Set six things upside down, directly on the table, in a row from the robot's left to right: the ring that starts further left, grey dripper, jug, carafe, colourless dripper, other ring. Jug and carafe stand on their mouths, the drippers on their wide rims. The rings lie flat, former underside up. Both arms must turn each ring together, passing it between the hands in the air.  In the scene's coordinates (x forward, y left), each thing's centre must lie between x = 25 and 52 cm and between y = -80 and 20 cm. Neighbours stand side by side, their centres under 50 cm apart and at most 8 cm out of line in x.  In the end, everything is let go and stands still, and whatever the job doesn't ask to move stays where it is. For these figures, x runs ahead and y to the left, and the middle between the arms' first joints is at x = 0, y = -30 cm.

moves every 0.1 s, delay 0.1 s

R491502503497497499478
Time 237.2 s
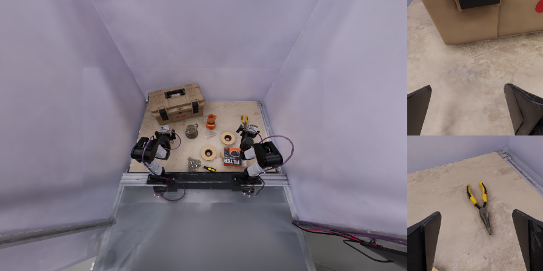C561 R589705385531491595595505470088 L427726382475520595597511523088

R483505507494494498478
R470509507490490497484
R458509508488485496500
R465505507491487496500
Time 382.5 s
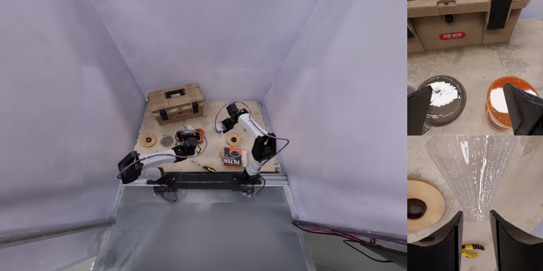C561 R543709381462592512445468577032 L477691366485515598599499515087

R508473502521491476490 L484502523494504501500
R508474502521492476490 L484504522494505501500
R508478501521492476490 L485507521494505501500
R508484500521493475490 L486510521493505501500
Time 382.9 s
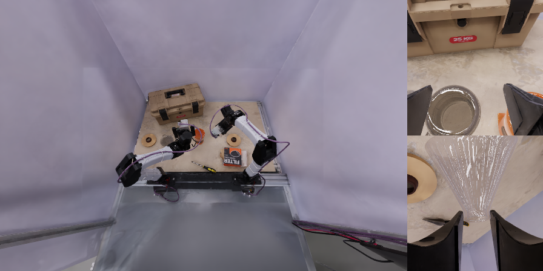C561 R542704381480595524432469566032 L469692373483519597598499518087

R506489500521493475490 L485512519493504501500
R503489502522494475490 L485514519493504501500
R500489504523495476490 L484515518493504501500
R499489505523496476490 L483517518493505501500
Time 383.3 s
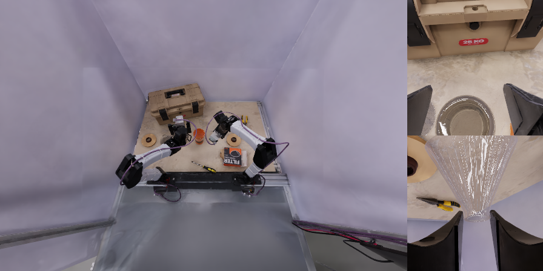C561 R540705377499594535420478556032 L461694379480523595598498520087

R497493502523496475490 L480518518493505501500
R494497499522496475490 L478519517492505501500
R491508494518495478490 L482518515493505500500
R488518491514496481490 L487516513494505500500
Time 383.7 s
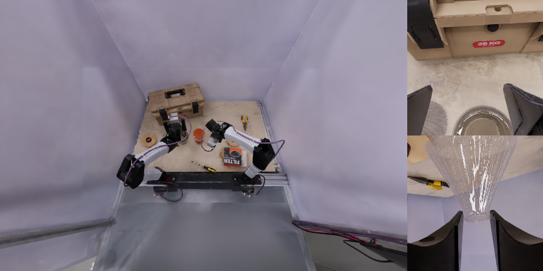C561 R536706374514586549412489545032 L451697384478527594597499523087

R489521491511497485490 L491515511494506500500
R492521494509498488490 L495513509495506500500
R496519498508500492490 L498511507496505500500
R500516501507501493490 L502509506497505500500
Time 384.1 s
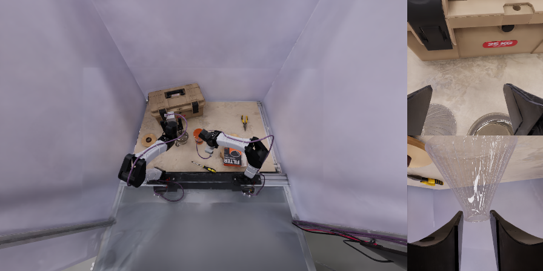C561 R530715369522582553408500538032 L446700387478531592597499523087

R503511503506501495490 L503508505497505501500
R504509504506501496490 L503506505498504501500
R505507504507501497490 L503505504498504501500
R505506504507501497490 L504504504499504500500
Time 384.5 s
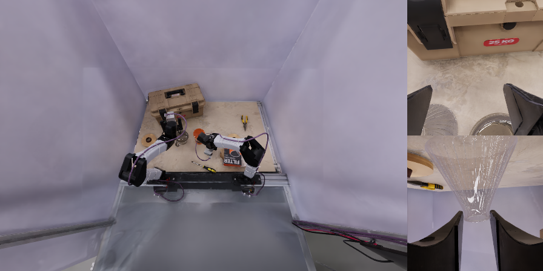C561 R529721368524581553408502538032 L446702387479533592597500522087

R505506504506501497490 L504503504499504500500
R505505504506501497490 L504503504499504500500
R506508503504501497490 L503503503499503500500
R506509502504501496490 L502501502
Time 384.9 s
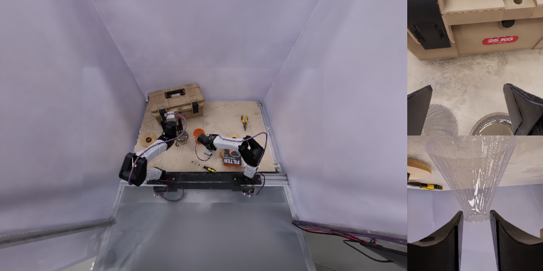C561 R529722369524579556408500539032 L446703387481534592598501520087

R506510500502500496490 L502498502
R507511499501500496490 L501497502
R507511498500500496490 L500498501
R507510497499500496490 L500498501
